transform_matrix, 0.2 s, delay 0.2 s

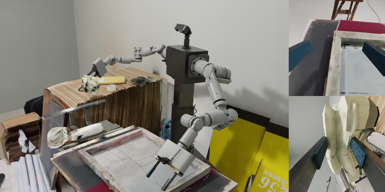R 655 -530 239, 76 49 -42, -36 -22 -91, 41. L 582 838 124, 74 22 -63, 33 -94 6, 94. Camera 944 1677 853, -32 -88 -34, -94 34 0
right matrix: 0.532 -0.363 0.764 0.655 -0.846 -0.216 0.487 -0.530 -0.012 -0.906 -0.422 0.239; gripper: 0.041
left matrix: 0.584 0.331 0.741 0.582 0.252 -0.942 0.222 0.838 0.772 0.057 -0.633 0.124; gripper: 0.094

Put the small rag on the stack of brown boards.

right matrix: 0.461 -0.461 0.758 0.653 -0.887 -0.249 0.388 -0.636 0.010 -0.852 -0.524 0.202; gripper: 0.000
left matrix: 0.585 0.330 0.741 0.582 0.251 -0.942 0.222 0.838 0.771 0.057 -0.634 0.124
